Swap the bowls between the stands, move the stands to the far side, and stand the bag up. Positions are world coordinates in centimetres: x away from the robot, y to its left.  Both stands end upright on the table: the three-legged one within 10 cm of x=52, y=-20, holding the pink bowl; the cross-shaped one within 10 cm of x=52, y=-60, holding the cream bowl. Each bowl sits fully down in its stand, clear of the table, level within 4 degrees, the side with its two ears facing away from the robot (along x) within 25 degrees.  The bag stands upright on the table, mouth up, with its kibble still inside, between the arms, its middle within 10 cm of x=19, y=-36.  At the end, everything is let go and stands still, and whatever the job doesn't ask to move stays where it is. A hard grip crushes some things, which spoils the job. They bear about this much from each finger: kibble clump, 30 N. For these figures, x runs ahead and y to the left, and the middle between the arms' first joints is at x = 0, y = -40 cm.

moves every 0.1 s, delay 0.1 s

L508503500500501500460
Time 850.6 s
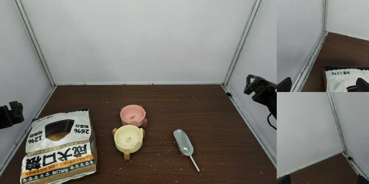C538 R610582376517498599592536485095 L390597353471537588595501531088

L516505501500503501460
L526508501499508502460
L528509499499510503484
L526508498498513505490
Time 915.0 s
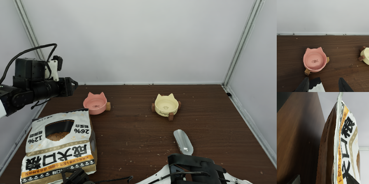C538 R435655322416519551491403521068 L435598389524546586597485480044

R495487504501501503500
R497491503
R499495501
hold
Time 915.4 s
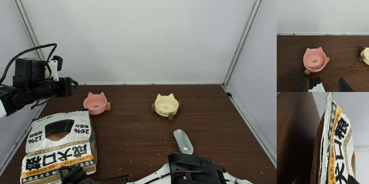C538 R433652323416516551493402521068 L435598389524546586597485480044

hold
hold
R500501499500500500460
R500501500500500500460
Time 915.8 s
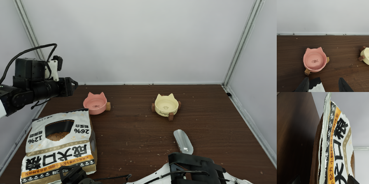C538 R433652323416517551493402521042 L435598389524546586597485480044

R500501500500500500460
R500500500500500500471
R500499499500500500476
R500498499500499500481
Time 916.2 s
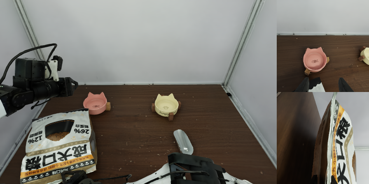C538 R433653323416517551493403521019 L435598389524546586597485480044

R500498500501500500482
R500498500501500500482
R500489500497500499490
R500480500494500498490
R501465500489500497490
R502450499484500495490
R507432498479500493490
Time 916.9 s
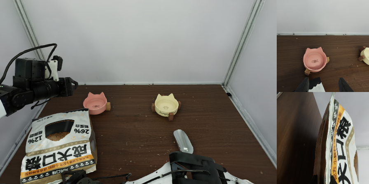C538 R433652323416524549490405529019 L435598389524546586597485480044

R511417496476500494490
R511428496482500496490
R518429493481500496490
R522428489479500496490
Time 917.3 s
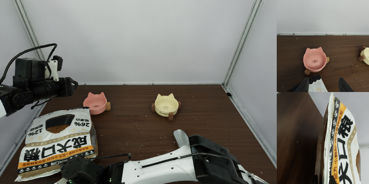C538 R436639325420539545484413547018 L435598389524546586597486480044

R530422488475499495490
R526431489480499497490
R532431488479500498490
R537432489477501498490
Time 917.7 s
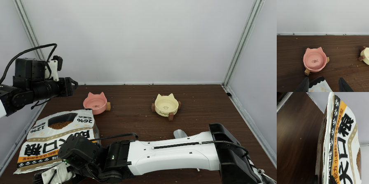C538 R442627323424554536477425562018 L435598389524546586597486480044

R543428490473501497490
R538436491478501499490
R542441491479502500490
R545447492481503501490
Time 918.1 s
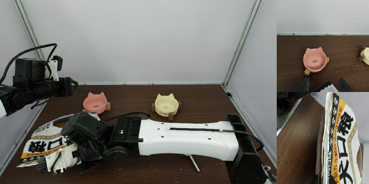C538 R451617322428565524472440575018 L435598389524546586597486480044

R550447495480505501490
R541452495483505502490
R544453499482508503490
R545456503482511503490
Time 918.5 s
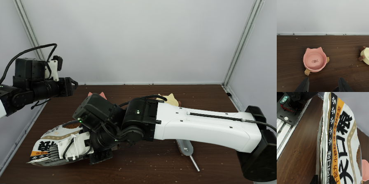C538 R462610320431571514470454584018 L435598389524546586597486480044

R546457506482512503490
R551455510480516502490
R553455513479519502490
R544460510483518502490
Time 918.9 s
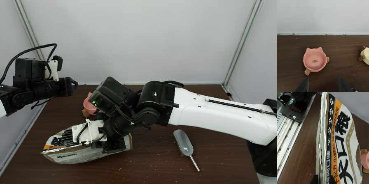C538 R471604322434575509476468592017 L435598389524546586597486480044

R544460511483520503490
R544460511482521503490
R544461512480523504490
R545461513478525504490
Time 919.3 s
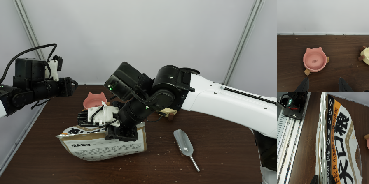C538 R480600327437577508491483598017 L435598389524546586597486480044

R539472510479525505490
R533483505481523506490
R523493498484518506490
R515502496484514506490
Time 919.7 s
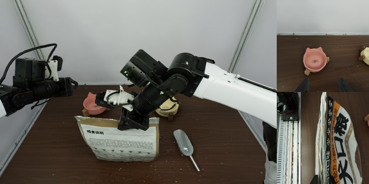C538 R489598332438578509513499599017 L435598389524546586597486480044

R508502498485510505490
R505502501486506504490
R506503504486504503490
R507504506486503502490
